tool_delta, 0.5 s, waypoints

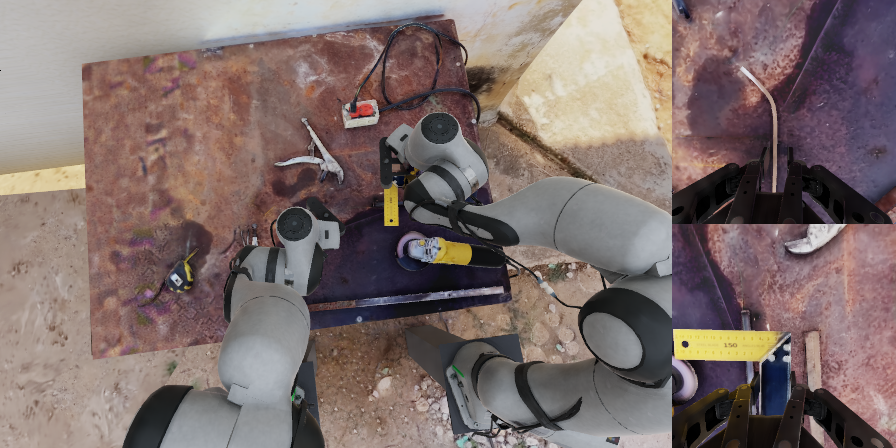R 197 1010 293, 0 100 0, -1 0 100, 39. L -77 1060 113, 1 100 -1, 73 -2 -69, 26. Camera 1086, 0 99 16, 100 0 0

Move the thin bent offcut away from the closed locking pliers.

R500500500500500500461 L502492512502499500501
